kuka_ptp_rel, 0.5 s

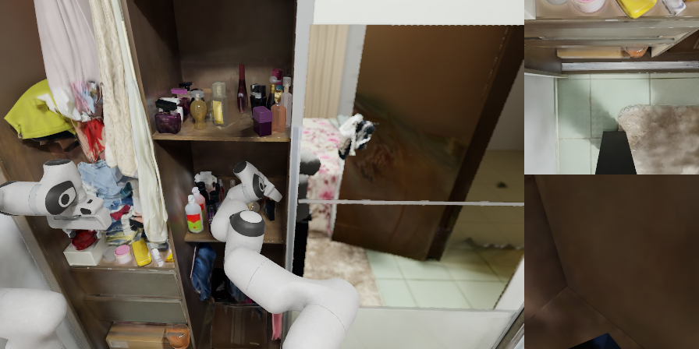R joints -125 -84 105 -68 48 130 98, 802 -255 164, 41 -49 -77, -76 -64 0, 30. L joints 0 -38 1 -159 1 120 46, 325 391 301, -2 0 -100, -1 -100 0, 78. Camera -440 -254 1005, 86 3 -51, 4 -100 0

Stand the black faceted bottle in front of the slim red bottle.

R: PTP_REL {A1 -1.12, A2 0.55, A3 2.41, A4 0.82, A5 -2.89, A6 1.30, A7 1.65}
R: GRIP(0.0)
